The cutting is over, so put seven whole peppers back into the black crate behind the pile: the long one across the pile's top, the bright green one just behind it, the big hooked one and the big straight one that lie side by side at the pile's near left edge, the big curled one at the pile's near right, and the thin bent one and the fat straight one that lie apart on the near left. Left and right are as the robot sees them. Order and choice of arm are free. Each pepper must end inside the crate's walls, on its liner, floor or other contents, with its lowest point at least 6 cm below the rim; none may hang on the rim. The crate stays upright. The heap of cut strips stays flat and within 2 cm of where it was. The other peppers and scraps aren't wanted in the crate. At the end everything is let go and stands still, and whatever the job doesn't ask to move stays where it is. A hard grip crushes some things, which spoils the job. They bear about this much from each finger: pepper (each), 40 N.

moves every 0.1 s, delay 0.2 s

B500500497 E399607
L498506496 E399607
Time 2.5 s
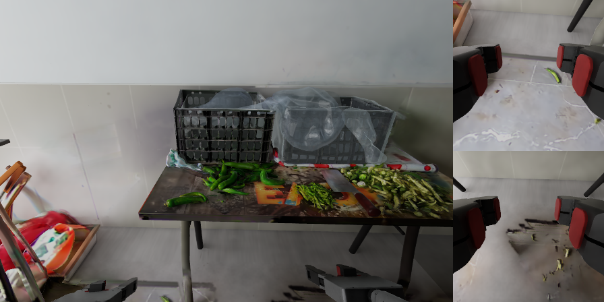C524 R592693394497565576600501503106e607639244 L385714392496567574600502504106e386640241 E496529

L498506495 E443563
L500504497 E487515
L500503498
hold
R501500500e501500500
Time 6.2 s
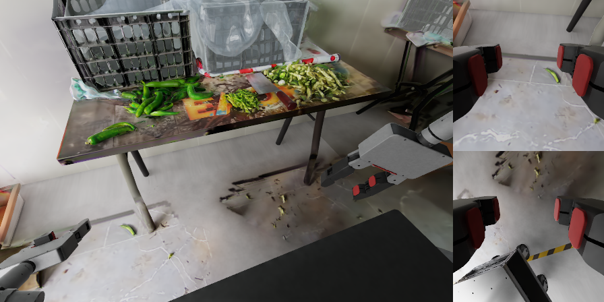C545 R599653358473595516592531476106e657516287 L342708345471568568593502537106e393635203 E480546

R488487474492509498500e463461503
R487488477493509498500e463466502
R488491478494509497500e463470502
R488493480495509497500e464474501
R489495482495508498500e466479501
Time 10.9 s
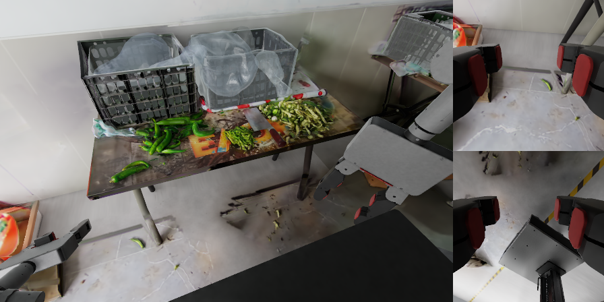C545 R587642335484599502579514441106e618482289 L343706345472568568593502537106e394632204 E480546

R500483499e499483501 L500482500e500482500
R500482499e500482501 L499482500e500482500
R500482500e500483501 L499482500e500482500
R500482500e500483501 L500482500e500483500
R500482500e500483501 L500482500e500483500
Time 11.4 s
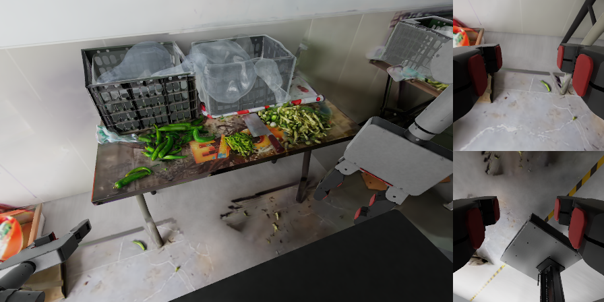C545 R584641340484599502579514441106e616481294 L341706350471568568593502537106e391632208 E480546

R500482500e500483501 L500482500e500482500
R500482500e500483501 L500482500e500482500
R500483500e500483501 L500483500e500483500
R500490500e499490501 L500490500e500490500
R500497500e499497501 L500496500e500497500
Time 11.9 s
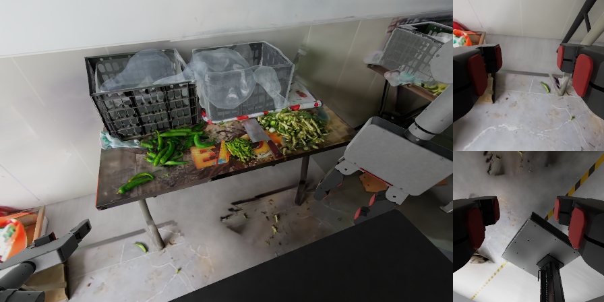C546 R590644334484599502580514441106e622485288 L347709342471568568593502538106e398636201 E480546

Re500500501 Le500500500
Re500500500 Le500500500
Re500500500 Le499500500
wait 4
B504503500
B508506500
B512509500
B515511500
B516512500
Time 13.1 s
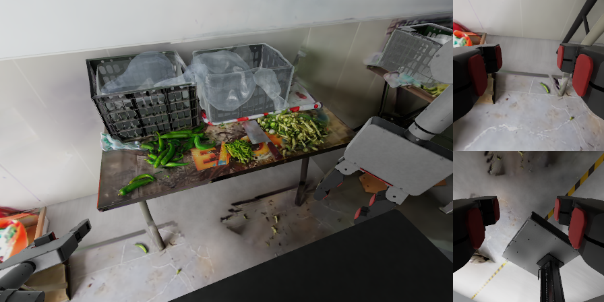C545 R588643334484599502579514441106e619483288 L344707345472568568593502537106e394633203 E480546

B517512500
B517513500
B517513500
B517513500
B517513500
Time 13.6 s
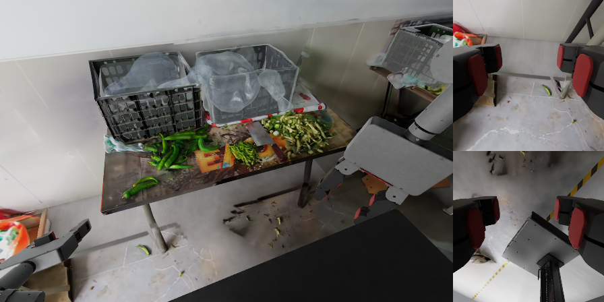C545 R586647336484599502580514441106e618487290 L343711345471568568593502537106e394637203 E480546

B517512500
B517512500
B516512500
B516513500
B516513500
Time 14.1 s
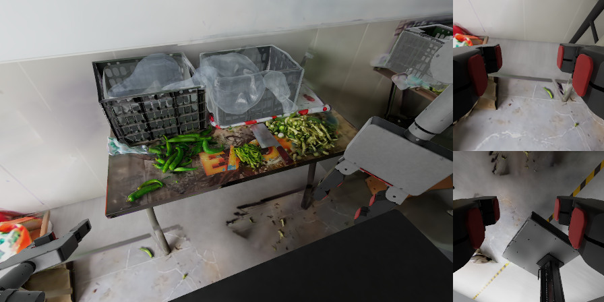C545 R587644335484599502580514441106e619484290 L343708344471568568593502538106e395635202 E480546

B517513500
B517513500
B517512500
B517512500
B517512500
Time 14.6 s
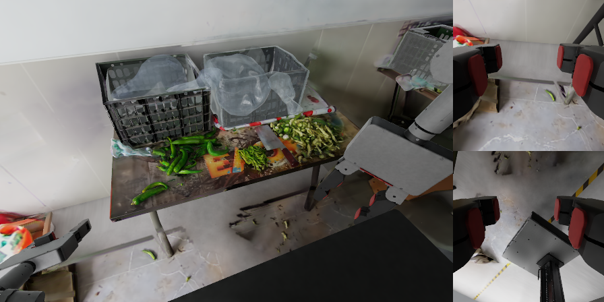C546 R585644335484599502579514441106e617483290 L342708345471568568593502537106e393634204 E480546

B517513500
B516513500
B516513500
B516513500
B517512500
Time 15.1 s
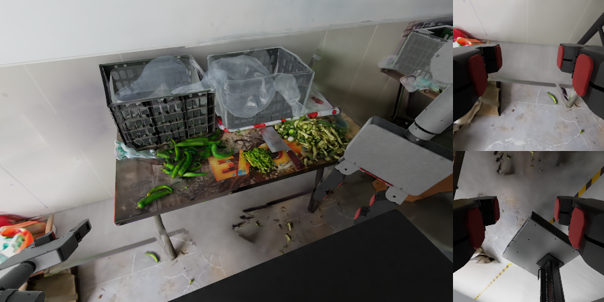C545 R587646334484599502580514442106e620486288 L344710340470568567592502538106e397636199 E480546

B517512500
B517512500
B517513500
B517513500
B517513500
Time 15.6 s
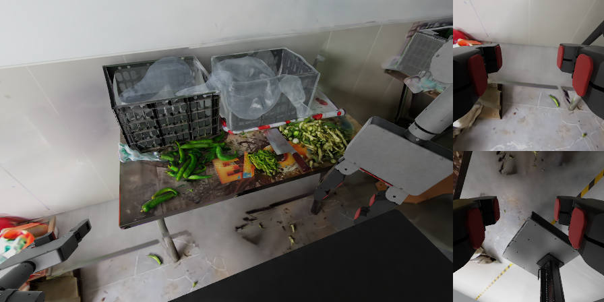C545 R590648335484599502579514441106e622488289 L347713345471568568593502537106e398639203 E480546

B517513500
B516512500
B516512500
B516512500
B517513500
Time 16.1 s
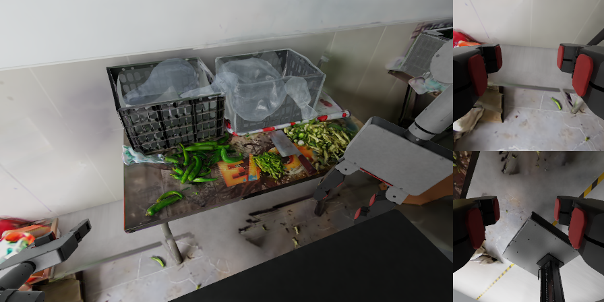C545 R585643336484599502580514441106e618482290 L342707344471568568593502538106e394633203 E480546

B517513500
B517513500
B517513500
B517512500
B517512500
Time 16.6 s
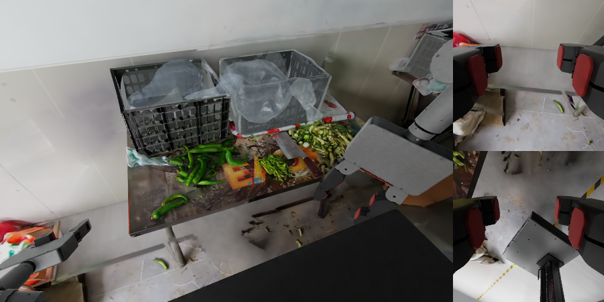C545 R583644337484599502580514441106e615484292 L340709346471568568593502537106e391635205 E480546

B517512500
B516513500
B516513500
B516513500
B517513500
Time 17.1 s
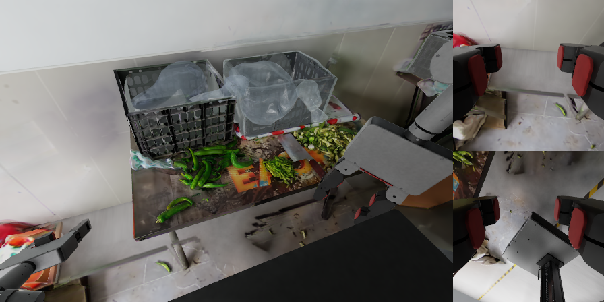C545 R584644332484599502580514442106e616484287 L341708340471568568593502538106e393634199 E480546

B517512500
B517512500
B517512500
B517513500
B517513500
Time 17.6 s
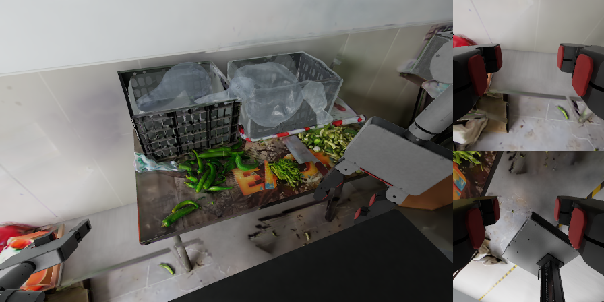C545 R585646334484599502579514441106e617486288 L342711344472568568593502537106e392637203 E480546

B517513500
B516513500
B516513500
B516512500
B517512500
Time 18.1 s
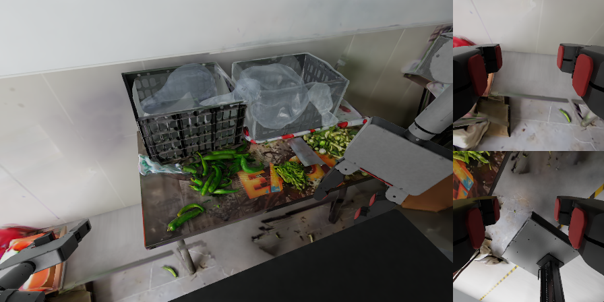C545 R587647335484599502580514441106e619487289 L344712344471568568593502537106e395638203 E480546

B517512500
B517513500
B517513500
B517513500
B517513500
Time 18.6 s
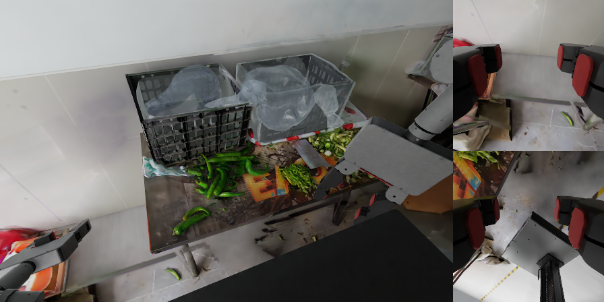C545 R586644335484599502579514440106e618484289 L343708346472568568593502536106e393634204 E480546

B516512500
B516512500
B516512500
B517513500
B517513500
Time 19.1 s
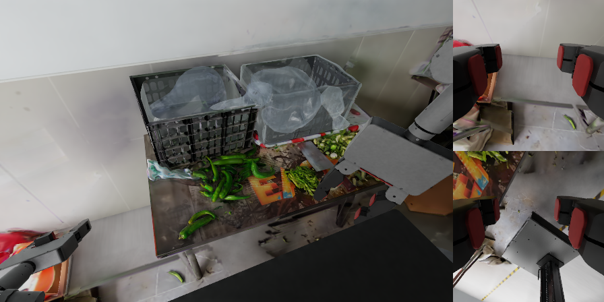C545 R587644335484599502579514440106e618484289 L344708347472568568593502536106e393634205 E480546

B517513500
B517513500
B517512500
B517512500
B517512500
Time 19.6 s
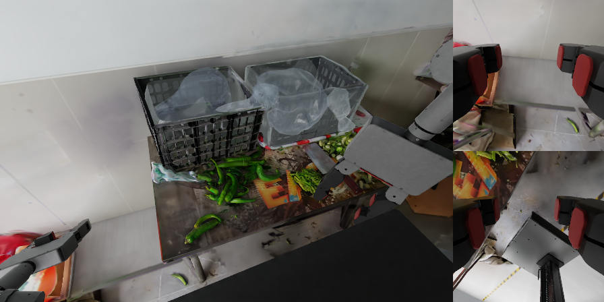C546 R582648337484599502580514442106e615488291 L339712344471568568592502538106e391639203 E480546

B516513500
B516513500
B516513500
B517513500
B517512500
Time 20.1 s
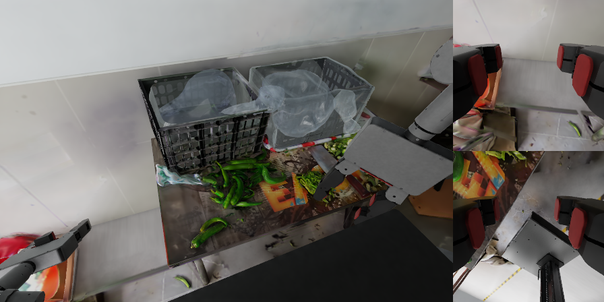C545 R585644339484599502580514441106e617484293 L342709348471568568593502537106e393635207 E480546

B517512500
B517512500
B517513500
B516513500
B516513500
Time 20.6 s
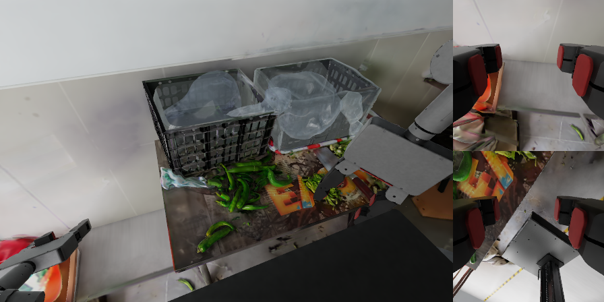C545 R584648339484599502579514441106e616488293 L341713349471568568593502537106e392639207 E480546

B516513500
B517512500
B517512500
B517512500
B517513500
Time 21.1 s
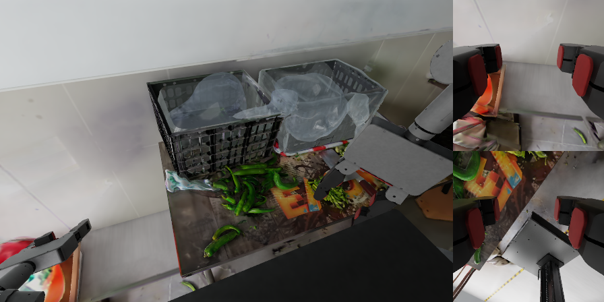C546 R584645336484599502579514441106e616485291 L341709347471568568593502537106e391636205 E480546

B517513500
B517513500
B517513500
B517512500
B516512500
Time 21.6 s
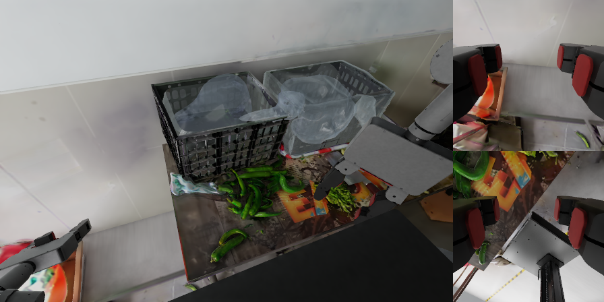C546 R585646336484599502580514441106e618486291 L342710345471568568593502537106e393636204 E480546

B516512500
B516513500
B517513500
B517513500
B517513500
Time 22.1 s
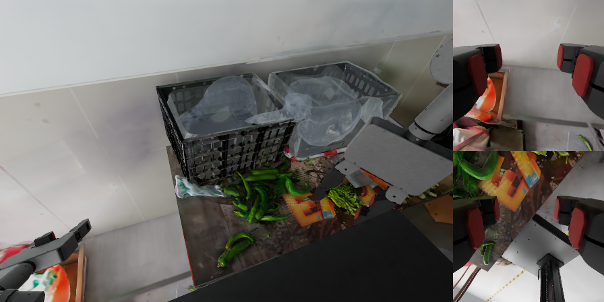C545 R584647338484599502580514441106e616487292 L341711346471568568593502538106e392637205 E480546

B513509500
B509506500
B505504500
hold
hold
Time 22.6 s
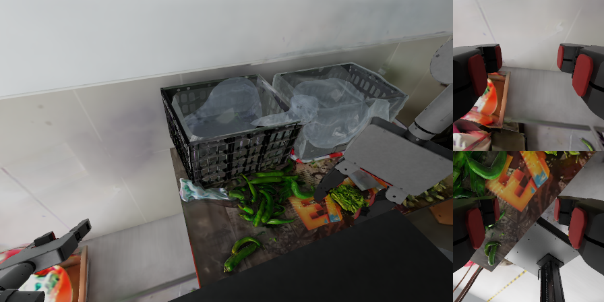C545 R587644337484599502579514441106e619484291 L344708347471568568593502537106e394635205 E480546

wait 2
R495500498
R490500496499501499500
R479501491499503499500
R471502488500503499500e485495502
R461502484500504498500e475494503
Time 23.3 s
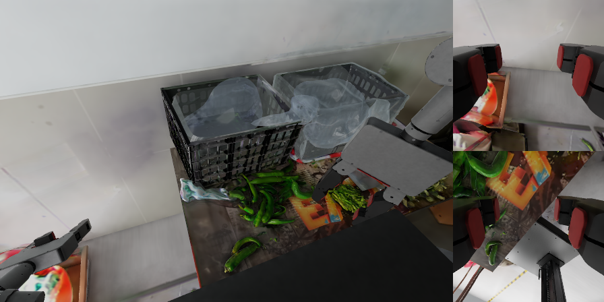C545 R583644335485599502578513439106e614483291 L344708347471568568593502537106e395635205 E480546

R454502482499504497500
R449504478499505497500
R446504477499505497500
R445504477499505497500e449499497
R445504477499506497500e453503496
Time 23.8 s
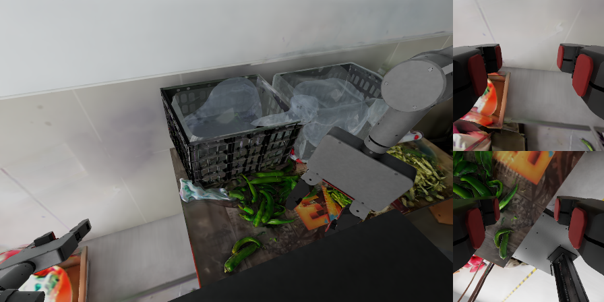C545 R558646325489599502573509432106e594480291 L344708347471568568593502537106e395635205 E480546

R445504477499505497500
R446504477499505497500
R447504476499505496500
R446504476499505496500
R450504477499505497500
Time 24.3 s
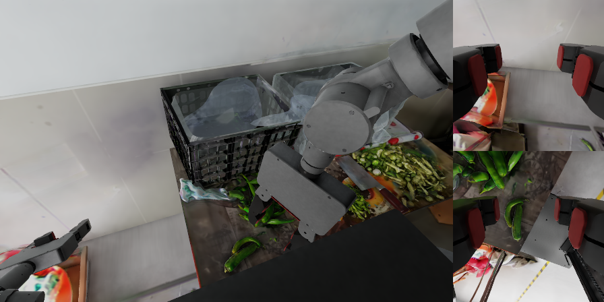C545 R528647314494600501565505424106e569483288 L344708347471568568593502537106e395635205 E480546

R454504479499505497500
R463504483500504498500
R472503486500502498500
R482501492e491508512
R491502494499501499500e498505518
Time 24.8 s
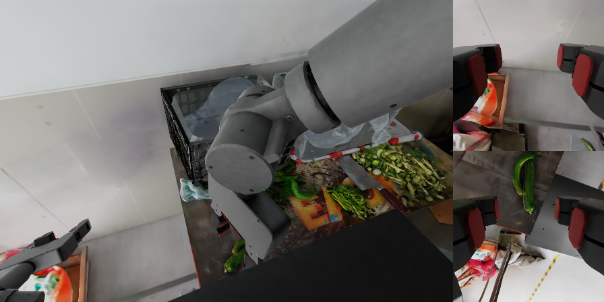C545 R505649305498600501559502420106e553489285 L344708347471568568593502537106e395635205 E480546

R495500499
hold
hold
hold
hold
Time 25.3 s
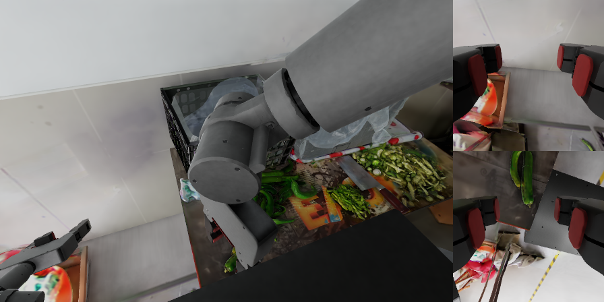C545 R503649303499600500559501419106e551492289 L344708347471568568593502537106e395635205 E480546

R501506501
R502511501
R504519503500502500500
R506526504e493511518
R505527502e493513521
R502525500
R500520500
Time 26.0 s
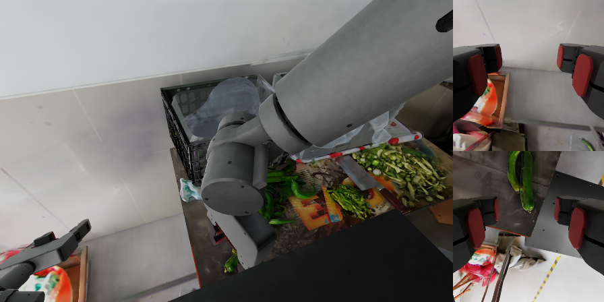C545 R506660304500600500557500418106e548496293 L344708347471568568593502537106e395635205 E480546

R500515500
R500508500e499505510
R500502500e502502509
hold
hold
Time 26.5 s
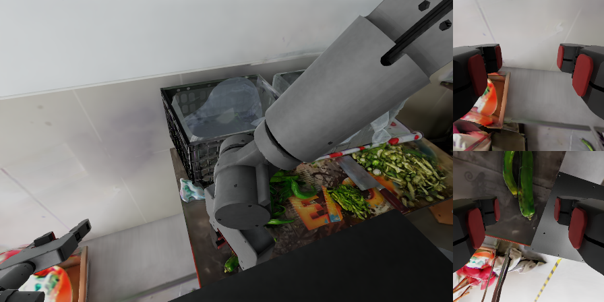C545 R505666305499600500557501418106e545500297 L344708347471568568593502537106e395635205 E480546

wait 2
R500501500
R499502500
R499502499
R500502500e503503512
R500503500e504504515
R499503500
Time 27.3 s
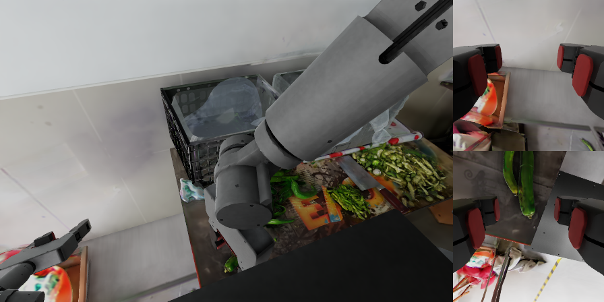C545 R505667305499600500557501418106e545500299 L344708347471568568593502537106e395635205 E480546

R500503500
R500502501
R500502501
R500503500e502504511
R500503500e503505513
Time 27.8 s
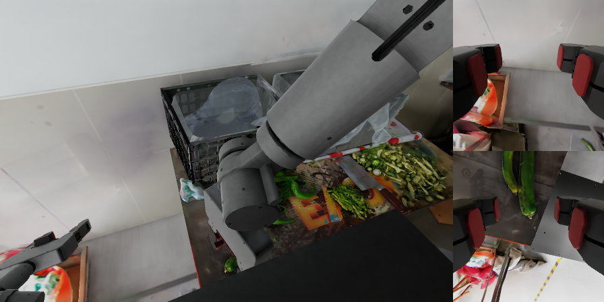C545 R505668304499600500557500418106e545502302 L344708347471568568593502537106e395635205 E480546

R500503500
R500503500
R500503500
R500503500
R500503500e502504510
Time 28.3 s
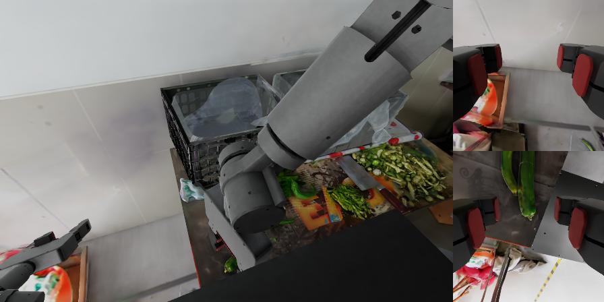C545 R505670304499600500557500418106e546503305 L344708347471568568593502537106e395635205 E480546

R500503500e503505513
R500502500
R500502501
R500503501
R500503500
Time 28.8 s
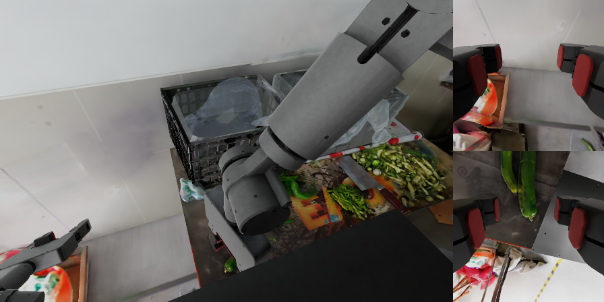C545 R505671304499600500557501418106e546505308 L344708347471568568593502537106e395635205 E480546

R500503500e502505510
R500503500e503506512
R500500500
R500500500
hold
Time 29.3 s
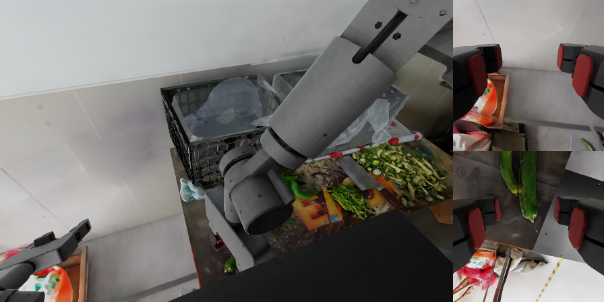C545 R504672305499600500557501418106e547507311 L344708347471568568593502537106e395635205 E480546

R500499500
hold
R501498501
R501497500
R501497500500500500495
R501498500500500500495
R500499500500500500495e503504510
R499500500500500500495e504506512
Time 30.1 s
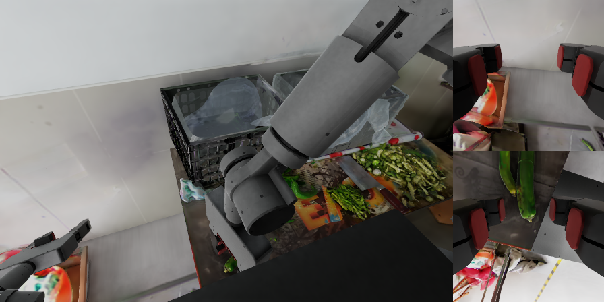C545 R505672304499600500557500418104e547507312 L344708347471568568593502537106e395635205 E480546

R499501501500500500495
R500502500500500500495
R500502500500500500495
R500501500500500500495
R499501500500500500495e504507512
